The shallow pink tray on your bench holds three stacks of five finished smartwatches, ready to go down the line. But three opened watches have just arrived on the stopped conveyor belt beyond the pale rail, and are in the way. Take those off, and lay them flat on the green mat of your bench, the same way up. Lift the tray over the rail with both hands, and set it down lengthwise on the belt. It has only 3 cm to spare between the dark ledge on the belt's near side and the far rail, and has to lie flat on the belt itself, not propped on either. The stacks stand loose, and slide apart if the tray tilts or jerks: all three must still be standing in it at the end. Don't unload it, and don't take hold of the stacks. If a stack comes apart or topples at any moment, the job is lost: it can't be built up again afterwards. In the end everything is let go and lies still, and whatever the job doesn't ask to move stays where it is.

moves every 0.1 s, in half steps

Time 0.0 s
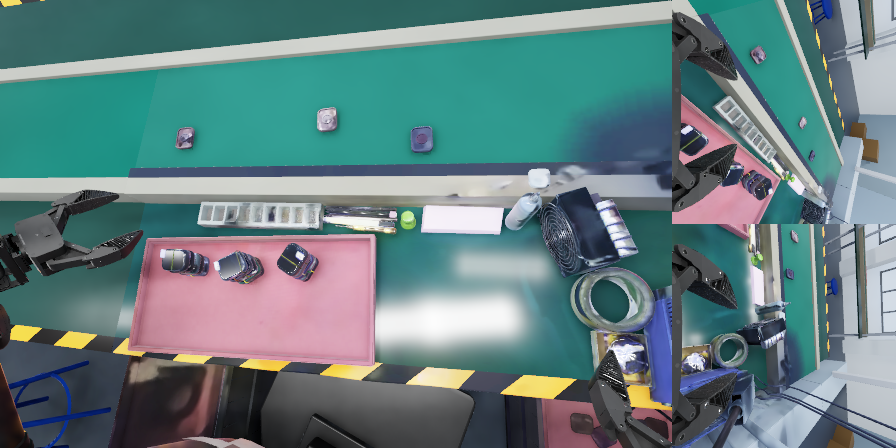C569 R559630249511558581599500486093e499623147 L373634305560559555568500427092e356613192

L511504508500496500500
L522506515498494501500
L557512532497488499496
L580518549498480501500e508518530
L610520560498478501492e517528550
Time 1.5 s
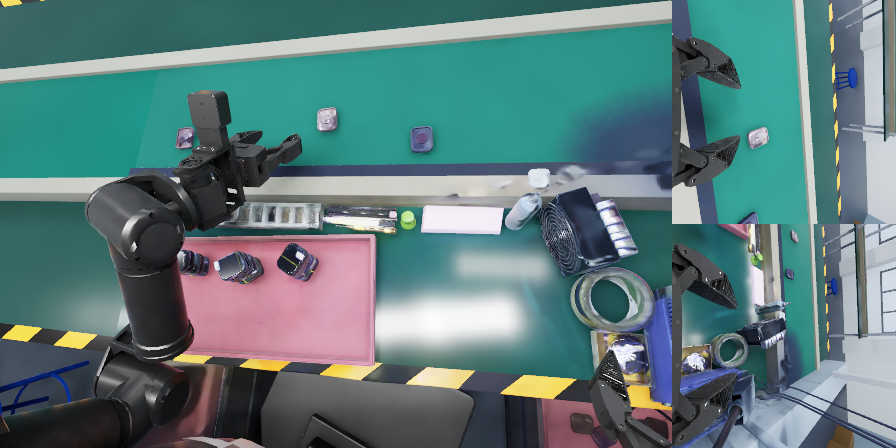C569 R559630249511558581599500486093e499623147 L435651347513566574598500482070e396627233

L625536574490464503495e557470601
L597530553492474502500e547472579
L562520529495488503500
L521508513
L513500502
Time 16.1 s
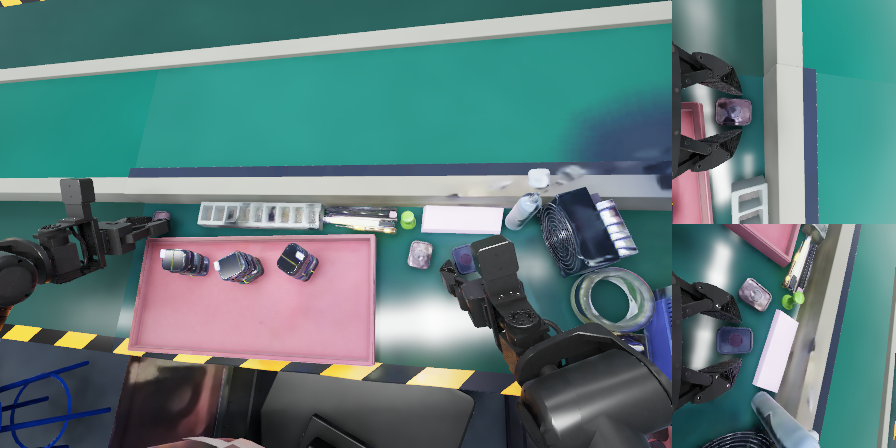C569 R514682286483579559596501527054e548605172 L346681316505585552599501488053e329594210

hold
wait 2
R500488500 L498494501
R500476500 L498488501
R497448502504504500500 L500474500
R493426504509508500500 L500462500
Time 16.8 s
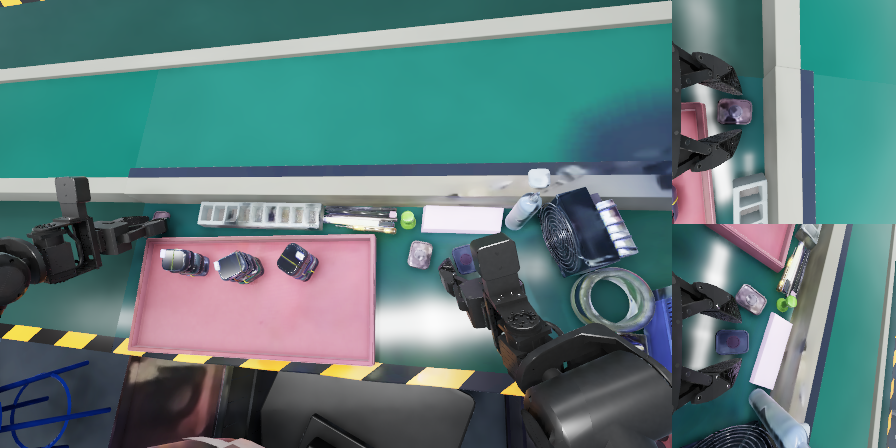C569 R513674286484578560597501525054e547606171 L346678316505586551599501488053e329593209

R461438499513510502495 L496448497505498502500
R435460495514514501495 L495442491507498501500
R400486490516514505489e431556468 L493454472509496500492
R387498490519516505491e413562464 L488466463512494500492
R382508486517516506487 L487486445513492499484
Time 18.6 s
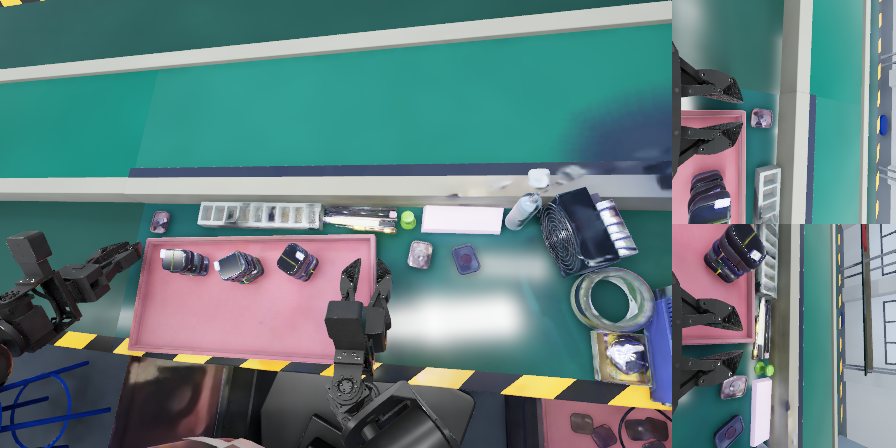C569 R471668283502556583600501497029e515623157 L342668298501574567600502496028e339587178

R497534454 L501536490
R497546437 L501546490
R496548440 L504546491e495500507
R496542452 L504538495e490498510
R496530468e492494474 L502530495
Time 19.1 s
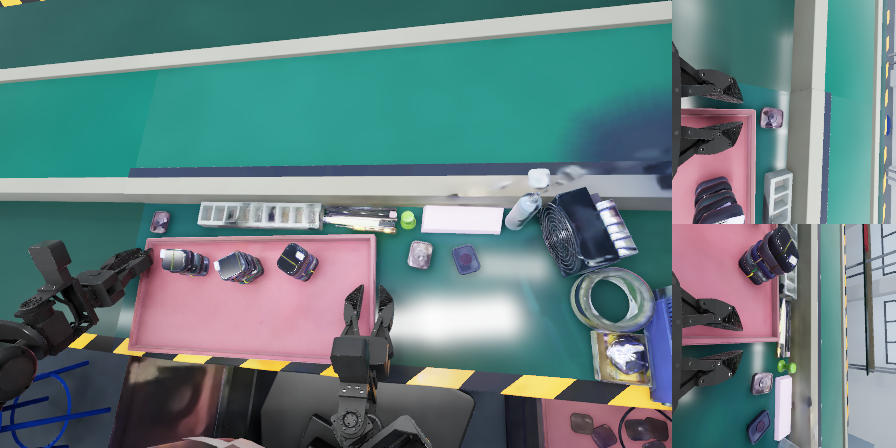C569 R471676273502556583600501497029e517620149 L342676297501574568600501497028e339588179

R497528474e491496480 L500526496
R500514488500502500471 L501514502500500500472
R500504496500500500471 L501504502500500500472
R499500498500500500480 L501500502502500499482
R498500501500500500493 L501500502500500500492
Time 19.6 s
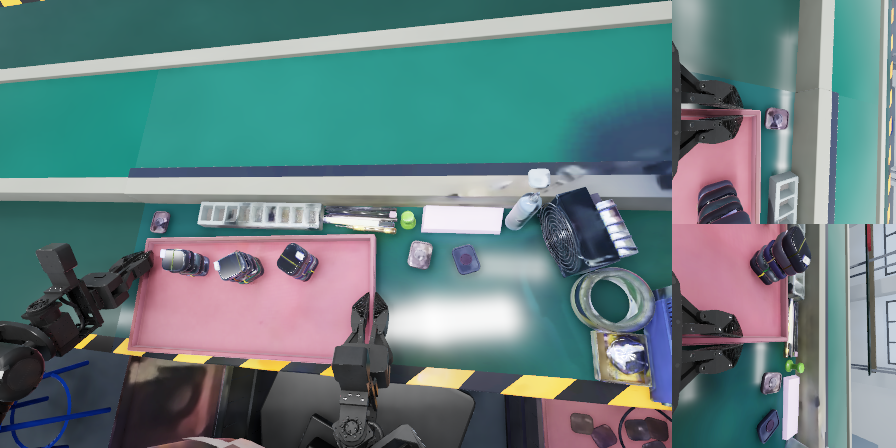C569 R471680269502556583600500497008e516620147 L342680296501574567600501497008e339588180

R497500499500500500493 L501500502500500500492e493496504
R497500499500500500493 L499500503500500500492
hold
hold
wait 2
R500494500 L503492501
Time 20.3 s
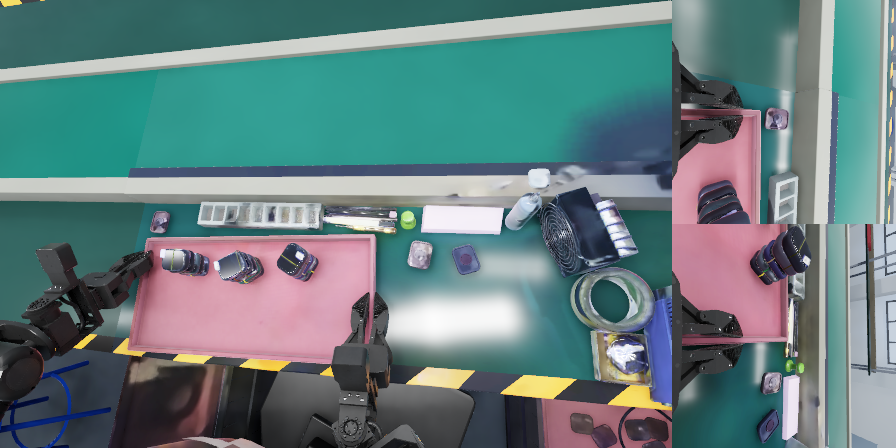C569 R471680269502556583600500497008e516619146 L342680296501574567600501497008e338588180

R500488500 L503486501
R516474500 L517474502
R531462501 L532464505
R550450504 L551452506
R561444502 L562444504e493480492
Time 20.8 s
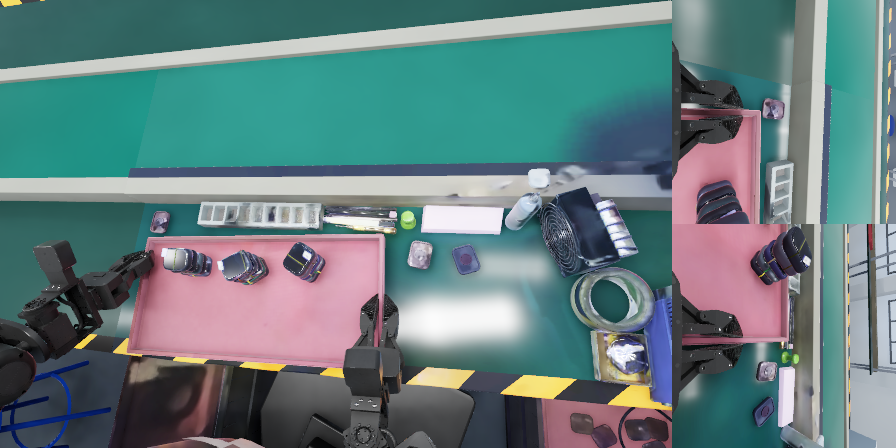C569 R476675268502558582600500497008e520617145 L347675295500575566600502497008e338586178

R573434503 L575436503e493480495
R580430503 L582432502
R579432510e540470482 L581434509
R573436516e532474487 L576440517
R564450533 L566452541
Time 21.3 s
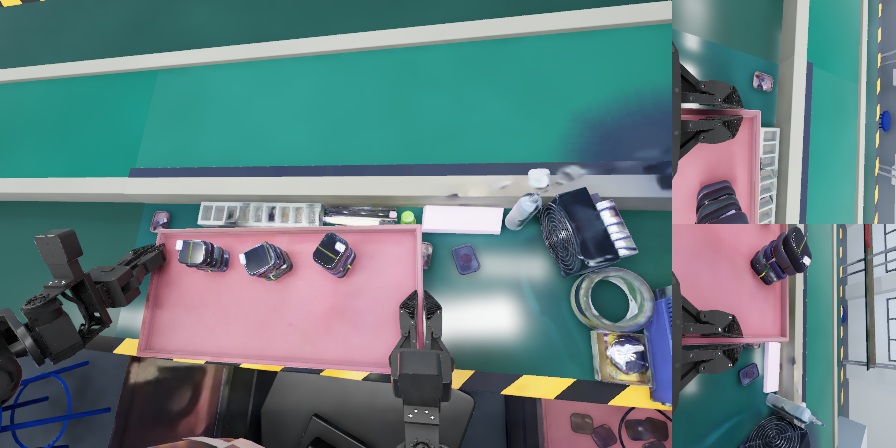C569 R495661269502558581600501497008e531610142 L366660296500576565600502498008e337587181

R558460550 L560462558503504498492e483542564
R550472573 L552474583506504499492e481554593
R545482587503504498493 L547486600504504500492
R540486595e480538575 L543490609
R538486600 L540488613505504497492
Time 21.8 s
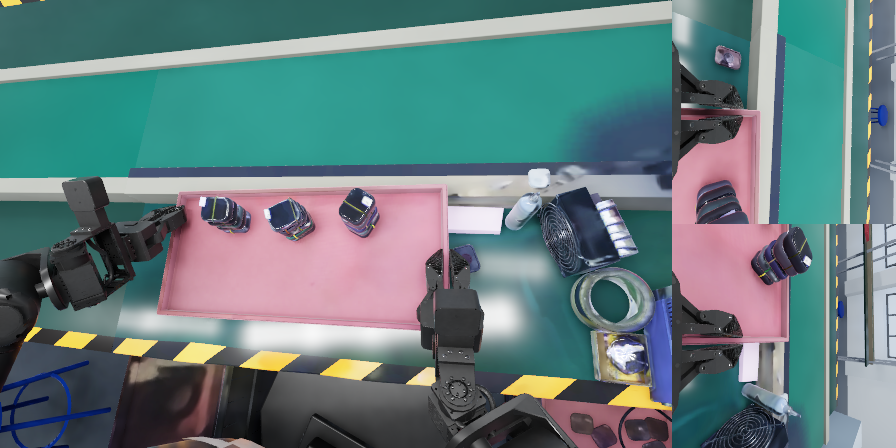C569 R505658285503558581600500496008e532615153 L376657313501575566600502496008e335599202

R536486601503502501493 L538488612503504498492
R532488601 L535490611
R528486603504504500493 L533488615e524526613
R526486603e479512590 L527490613504502500492e529518605
R521486603 L524490613
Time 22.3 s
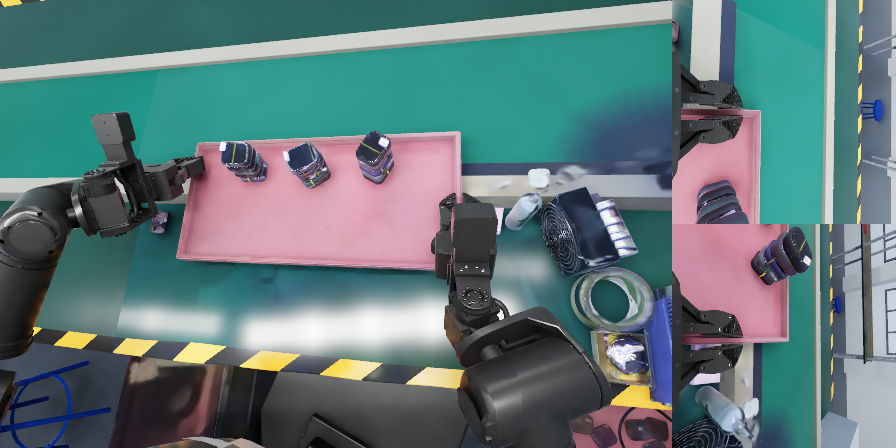C569 R512658309505558582600500494008e528619175 L384657340503575566600502494008e339606231

R521486603 L523490611503502498492
R518486605503502501493 L520488613
R513486605 L515488613502502499492
R513484605 L514488614
R513484605502502499493 L514488614
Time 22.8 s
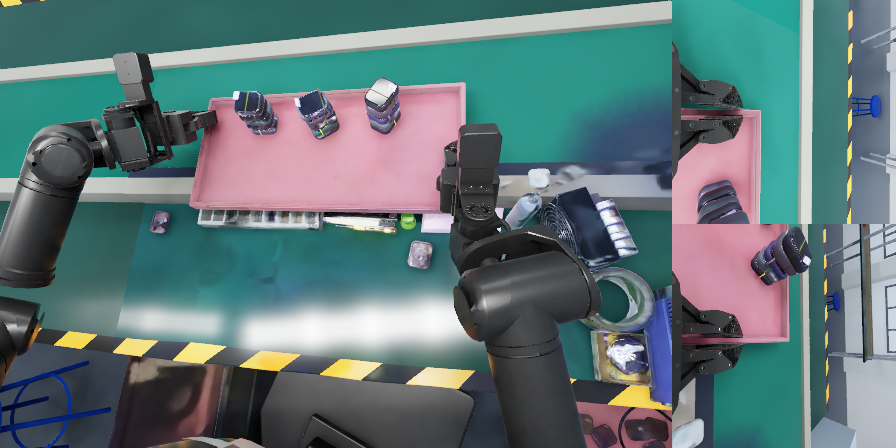C569 R516658336506558581600501493008e524615200 L389658369505575566600501492008e348603257

R513488605 L513490609
R511490604 L511492609
R513492592 L511494593
R511492581 L509494582
R508500560 L508504562
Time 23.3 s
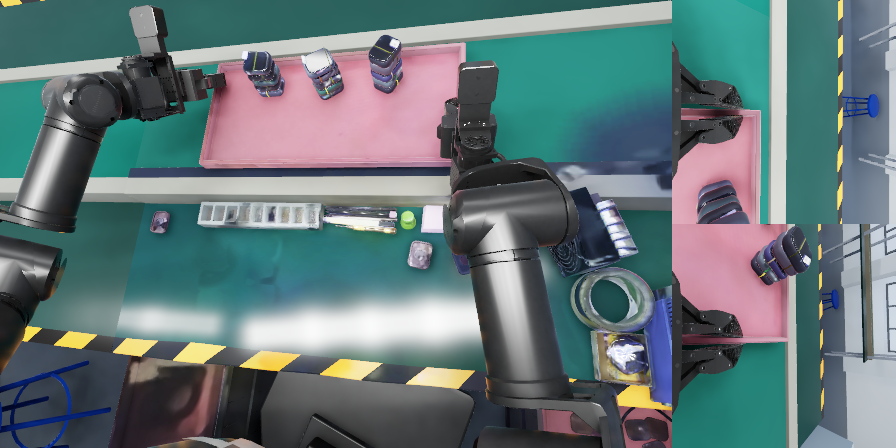C569 R518660358506558581600500492008e517605221 L391659391505575566600501492008e360597274

R508510543e491460544 L507512544
R506518522e498472529 L502520524
R507518512 L502522512
R504510507 L502512508
R503502505 L501504506
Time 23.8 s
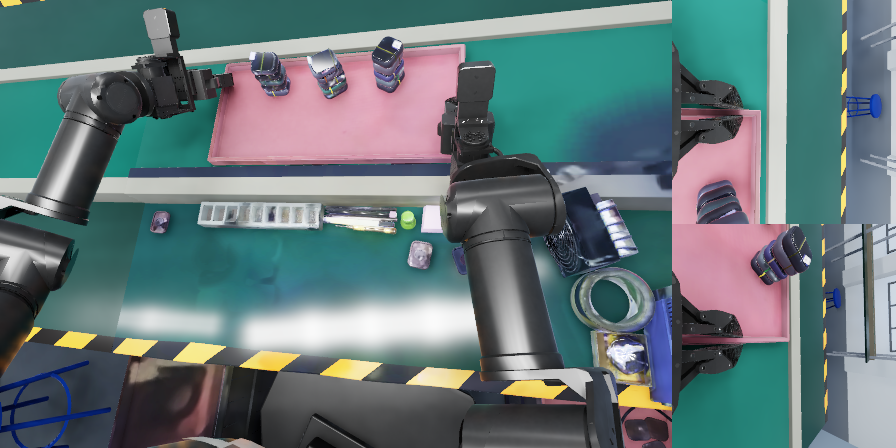C569 R518666361506558581600500492008e515600227 L391666395504575566600501492008e365596277

R502496508 L500498509
R502498508 L500500509
R503498505e508488507 L501500506e511508499
R502500503e512488505 L501500506
R504500503
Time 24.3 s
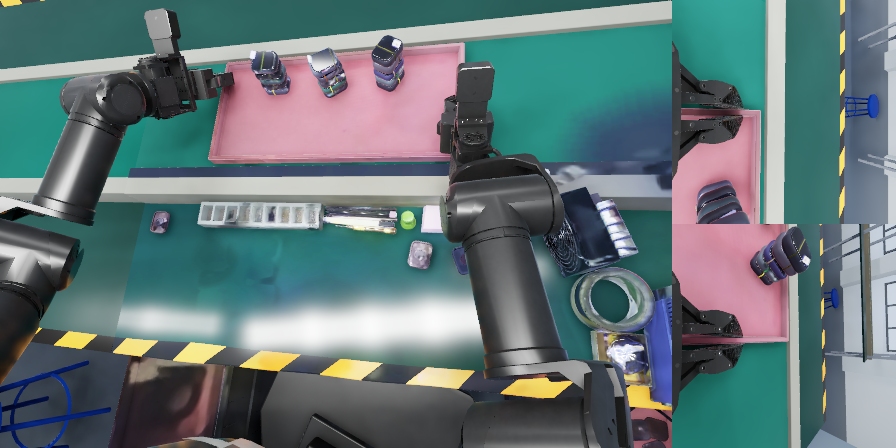C569 R518666362506557582600501492008e515598228 L391666396504574567600501492008e367597277

hold
hold
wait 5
R503500501500500500517 L501500502500502500516
R503500501500500500517 L501500502500502500516
R503498501500502500514 L501500502502500499514
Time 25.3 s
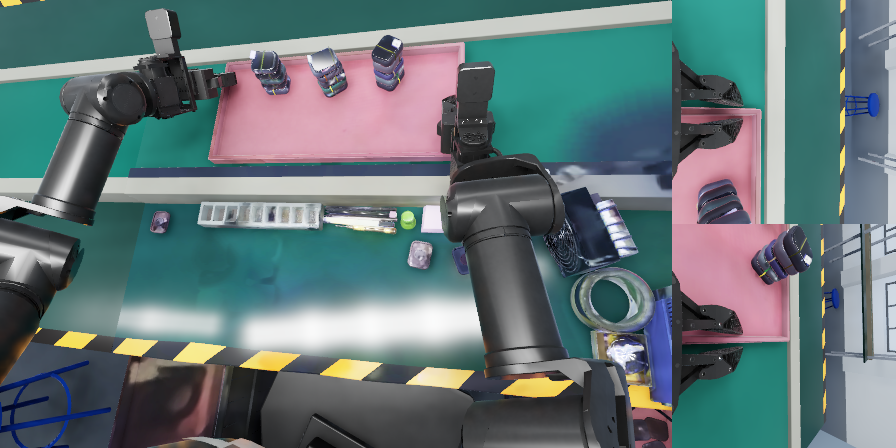C569 R518667362506557582600500492020e515598228 L392666396505574567600501491020e367597277

R503496501503500501506 L498498501502500499506
R500498500
R503502498
R503502498
hold
R503490496 L501490497
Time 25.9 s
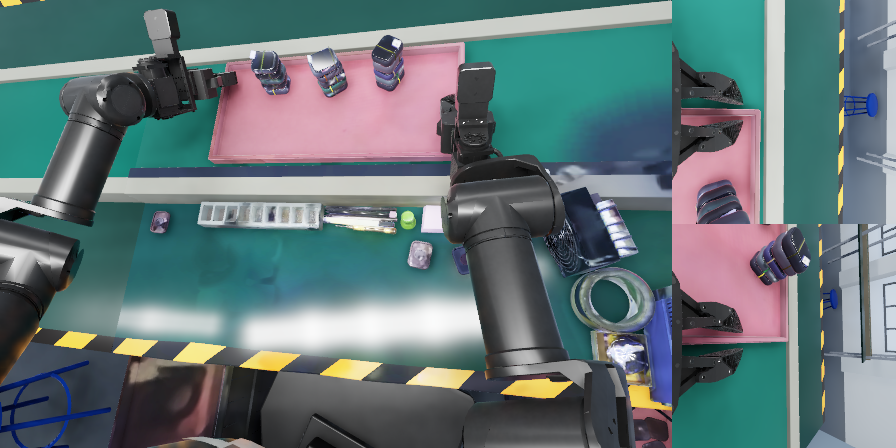C569 R518666362506556582600501492023e516599227 L392666396505574567600501491023e366597277

R502480495 L500480496
R501458493 L495460491
R500446488 L493446488
R503430480 L489432481
R503424469 L487426473
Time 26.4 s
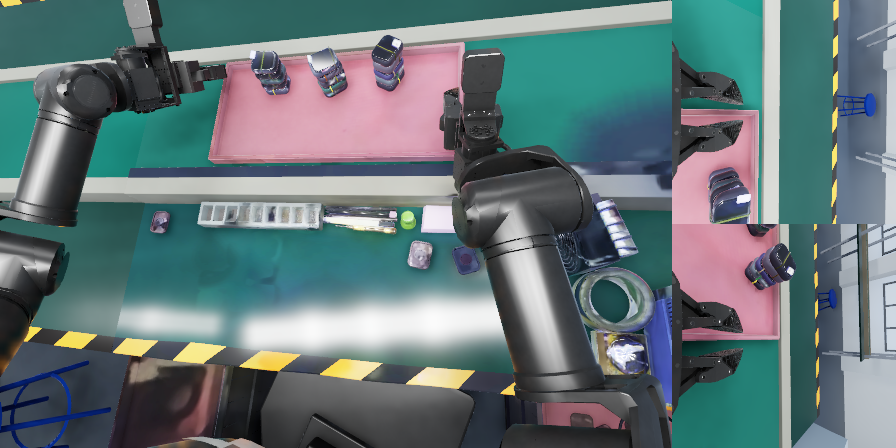C569 R519654358506557582600500492023e524600222 L391654392506574567600500491023e361596274

R505424465e554498465 L482428469
R505428465e550494470 L483430466
R505452472 L486452476e490508487
R498466485 L490468487e500508491
R500488491 L501486493
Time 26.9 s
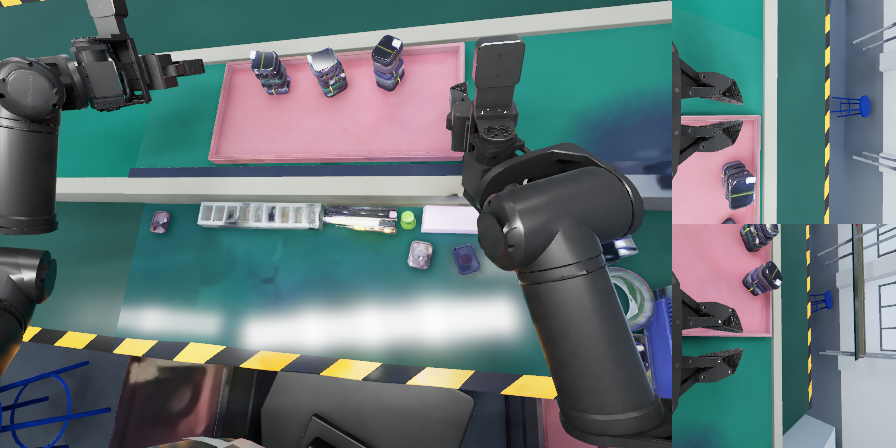C569 R520641351506556583600500492023e533600216 L387641386505574567600501491023e356597271

R499496498 L501496497
hold
hold
hold
hold
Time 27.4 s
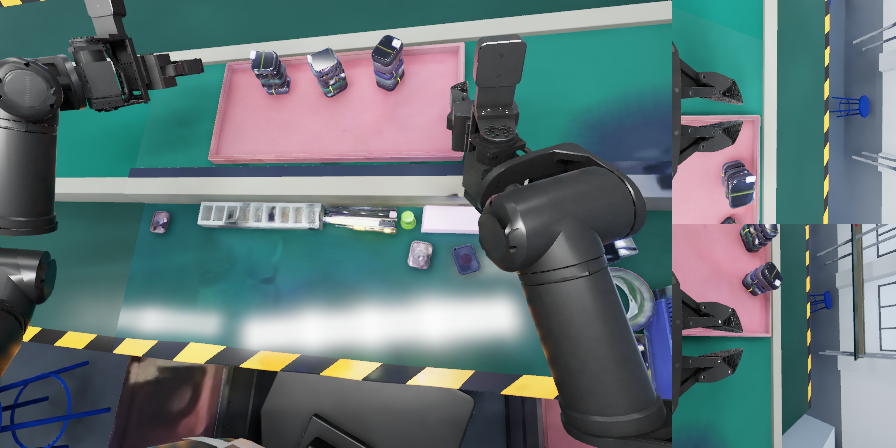C569 R520641351506556583600500492023e533600215 L387641385505574567600501491023e356597271

hold
hold
hold
hold
hold
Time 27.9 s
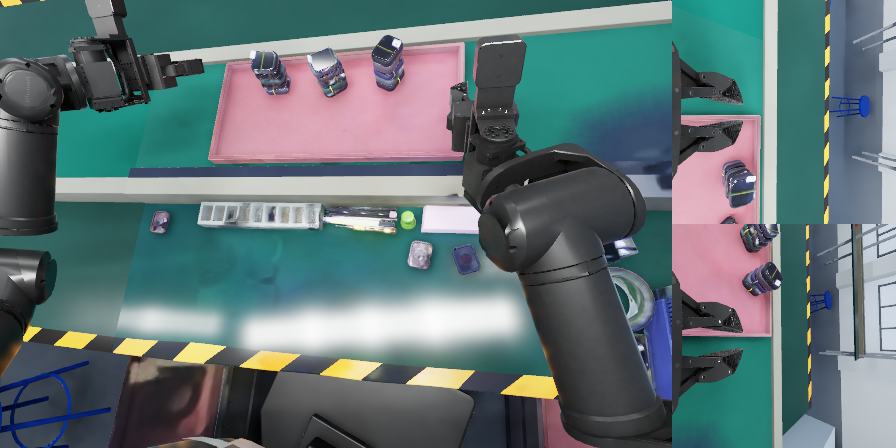C569 R520641351506556583600501492023e533600215 L387641385505574567600501491023e356597271

hold
hold
hold
hold
hold
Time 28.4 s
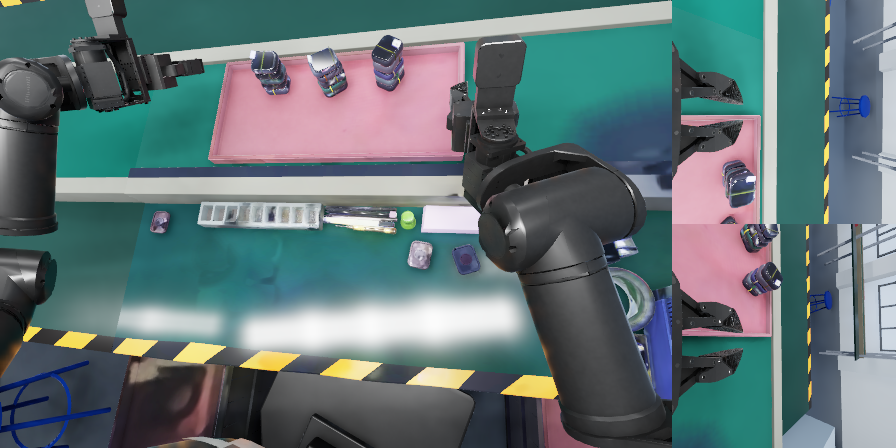C569 R520641351506556583600501492023e533600215 L387641385505574567600501491023e356597271

done
